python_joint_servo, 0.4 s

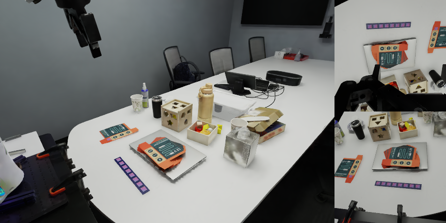R joints -5 -52 -19 -149 -2 108 -16, 312 -112 547, 21 18 -96, 2 98 19, 87. Camera 123 -661 629, 57 69 -44, 77 -64 -2
arm.servo_j([-0.082, -0.912, -0.328, -2.603, -0.035, 1.886, -0.285])
arm.gripper.move(0.087)

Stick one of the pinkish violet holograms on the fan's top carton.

arm.servo_j([-0.033, -0.869, -0.348, -2.638, -0.050, 1.927, -0.393])
